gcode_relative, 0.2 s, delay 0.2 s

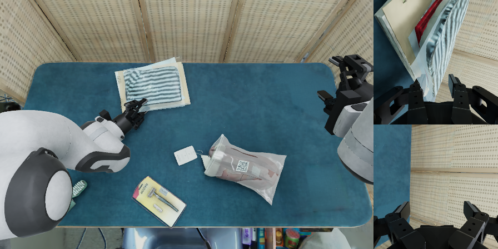R 620 -306 403, 84 22 -50, 48 13 87, 85. L 652 223 52, 83 -50 -26, 36 10 93, 37. Camera 270 15 871, 36 3 -93, 11 -99 1

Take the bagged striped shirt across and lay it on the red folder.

T1 G91 G1 X0.0 Y0.0 Z0.0 A0.0 B0.0 C0.0 S85.0
T2 G91 G1 X0.3 Y1.2 Z-1.1 A-1.9 B7.5 C-0.1 S37.2
